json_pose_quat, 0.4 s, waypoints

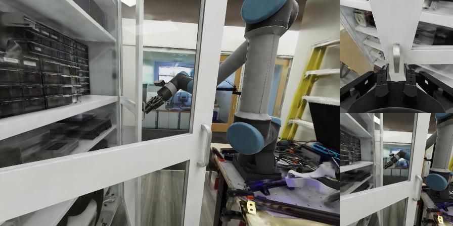R 534 -117 -15, 66 40 -64, 52 -86 -1, 36. Camera 381 585 121, 4 -98 -20, -100 -5 6
{"arm": {"position": [0.534, -0.117, -0.015], "rotation": [0.116, -0.873, -0.241, -0.408], "gripper": 0.036}}

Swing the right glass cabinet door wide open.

{"arm": {"position": [0.507, -0.124, 0.017], "rotation": [0.078, -0.888, -0.158, -0.425]}}
